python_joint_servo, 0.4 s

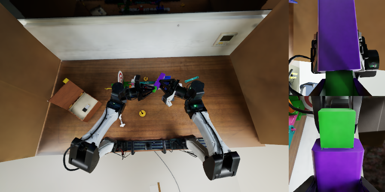R joints 7 67 46 14 -52 -86, 328 -76 325, 51 86 -8, 15 0 99, 38. L joints -23 78 49 28 58 -95, 292 -25 330, 17 -99 -1, 13 1 99, 24. Camera 40 22 909, 35 0 -94, -3 -100 -1
right.servo_j([0.117, 1.173, 0.800, 0.245, -0.913, -1.510])
right.gripper.move(0.038)
left.servo_j([-0.399, 1.360, 0.855, 0.496, 1.008, -1.662])
left.gripper.move(0.024)

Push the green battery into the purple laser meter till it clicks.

right.servo_j([0.116, 1.170, 0.796, 0.252, -0.910, -1.508])
right.gripper.move(0.026)
left.servo_j([-0.399, 1.360, 0.854, 0.500, 1.009, -1.666])
left.gripper.move(0.055)
